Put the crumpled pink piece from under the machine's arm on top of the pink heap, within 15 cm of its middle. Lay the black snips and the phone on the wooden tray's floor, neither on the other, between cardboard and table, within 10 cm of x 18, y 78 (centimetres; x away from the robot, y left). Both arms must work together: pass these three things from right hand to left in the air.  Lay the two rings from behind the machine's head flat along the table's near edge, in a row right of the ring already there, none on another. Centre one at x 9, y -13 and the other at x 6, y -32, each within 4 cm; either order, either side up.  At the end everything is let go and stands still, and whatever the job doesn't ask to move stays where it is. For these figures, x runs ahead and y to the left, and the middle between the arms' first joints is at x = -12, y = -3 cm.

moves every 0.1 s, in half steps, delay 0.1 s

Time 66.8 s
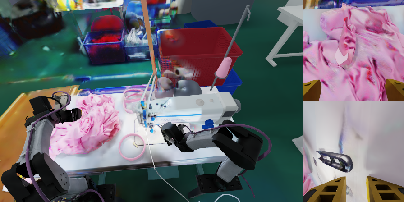C551 R514699351468570564533572439018 L388654358498572570600498504068

R506496517506518497500
R506496515504514498500
R500500500500500500500
R500500500
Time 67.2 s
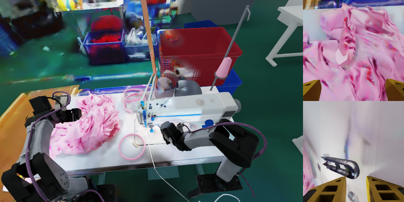C551 R514699353470569566531572438018 L388654358498572570600498504068

hold
R498500496
R498500500500502502500
R498500504500504502500
R499500508500508504500
R499498512500510504500
R503500508498510504500
R503500506500508504500
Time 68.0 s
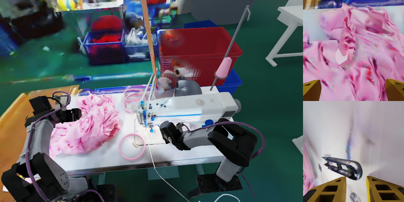C551 R513699354470569566530573438018 L388654358498572570600498504068

R506500503500508502500
R506498503500506502500
R506498503500506502500
R506500503500506502500
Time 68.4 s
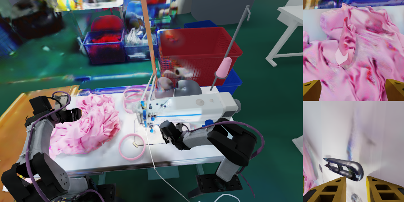C551 R513699354470569566529573438018 L388654358498572570600498504068

R504500502
R504498502
R504498502
R508498505
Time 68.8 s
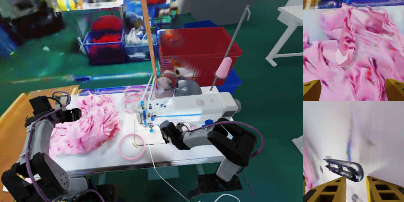C551 R513699354470569566527573437018 L388654358498572570600498504068

R509500509
R509500509
R505502507
R500502502500498498493
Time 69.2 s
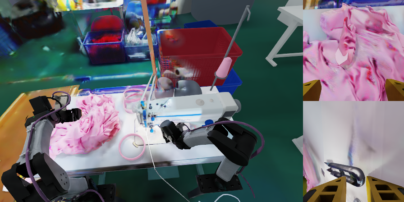C551 R514699355471569567526573436017 L388654358498572570600498504068

R500504500500498498493
R498504500500498498493
hold
hold
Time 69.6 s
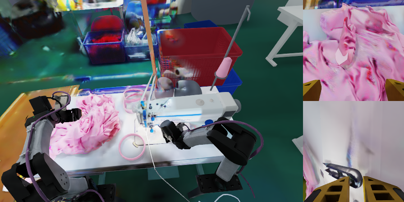C551 R514699355472569567526573436009 L388654358498572570600498504068

hold
hold
hold
hold
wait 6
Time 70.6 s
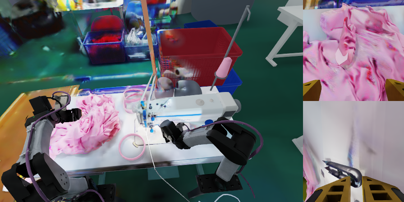C551 R514699355472569567526573437008 L388654358498572570600498504068

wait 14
R505502494
R507500491
R510500485
R514500479
R523500470
R529500461
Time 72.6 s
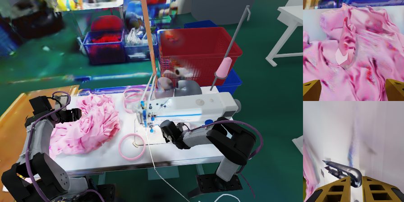C551 R514699355471568567526573437008 L388654358498572570600498504068

R533500455
R533500453
R533500453
R533500453
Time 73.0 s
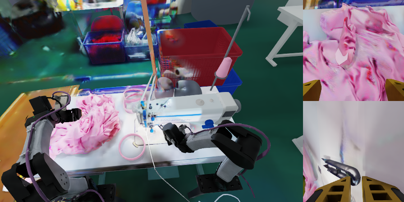C551 R518699349470569566528573437008 L388654358498572570600498504068

R533500457
R530494465
R529494471
R525494479502506502500
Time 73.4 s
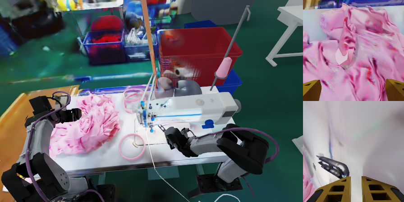C551 R520700345470569566529572437007 L388654358498572570600498504068

R522494480502506502500
R522494480502506502500
R523494476
R525494475
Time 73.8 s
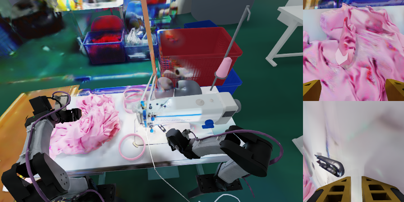C551 R522700342470569566529572437007 L388654358498572570600498504068

R522494480502506500500
R520494486502506500500
R515492492502506500500
R515494492502506502500
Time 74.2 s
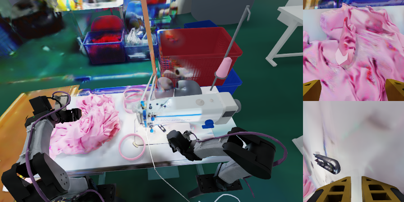C551 R522700341470569566528572437007 L388654358498572570600498504068

R515492492502506502500
R515492492
R513492495
R506492501
R500492504
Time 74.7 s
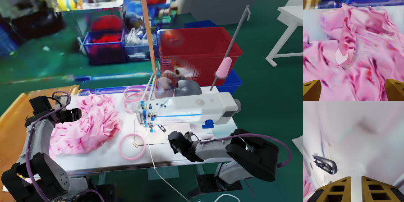C551 R525700340472570566528572436007 L388654358498572570600498504068

R498492504
R496492504
R496494504
R494494503
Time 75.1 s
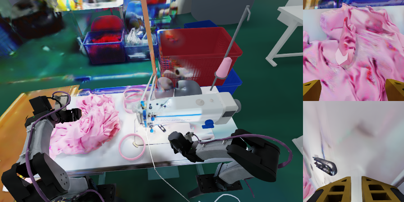C551 R525700340473570566527572436007 L388654358498572570600498504068

R494494503
R494494503
R494494503
R494494503
R494494503
R496494504
R496494504
R496496504
R498496502
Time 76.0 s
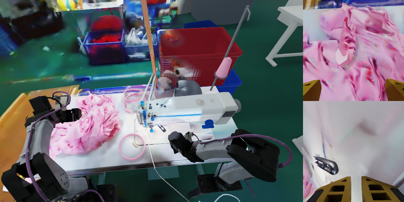C551 R524699340472569567527573436007 L388654358498572570600498504068

hold
hold
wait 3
R491500511498494498512
R483498522494490495512
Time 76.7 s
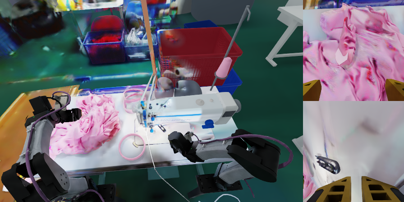C551 R524699340472569567526573437012 L388654358498572570600498504068

R474496531492486495507
R466498534491480493500
R471512529487478488500
R476520519485480486500
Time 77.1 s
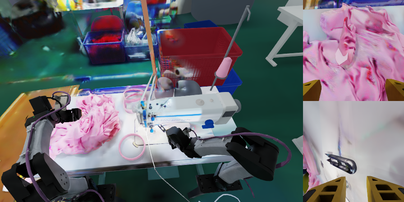C551 R520695347468568566528574438019 L388654358498572570600498504068

R485524510485482488500
R487524507487486490500
R491526507489488491500
R491524505489490491500
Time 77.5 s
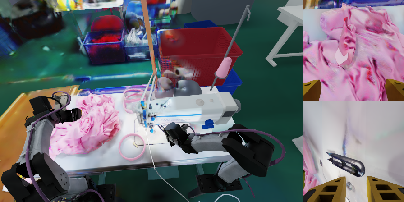C551 R518696349467569564531572438019 L388654358498572570600498504068

R491522509491490493500
R489520511491492493500
R491520511491492493500
R491520507492492495500
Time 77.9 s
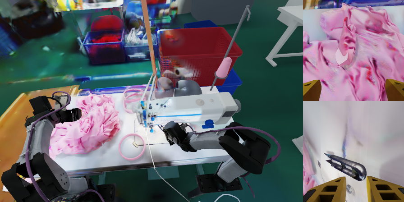C551 R517696350467570563533571438019 L388654358498572570600498504068

R496520504492494495500
R496520504492494495494
R494520503492494495494
R493520505492494495491
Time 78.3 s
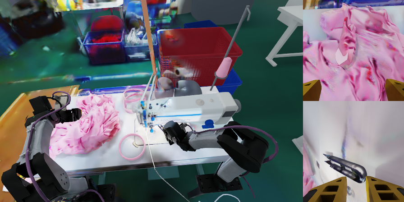C551 R517697350467571562533570437012 L388654358498572570600498504068

R493518505494494497495
R493516505494494497500
R493516505494494497500
R493514505494494497500
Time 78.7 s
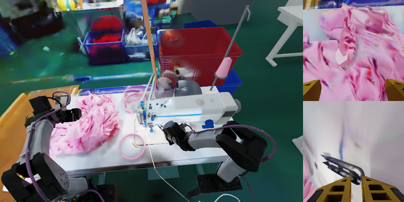C551 R517698350468571562534570437007 L388654358498572570600498504068

R493514505494494497500
R491512505496494500500
R494510503496494500500
R494508499496494500500
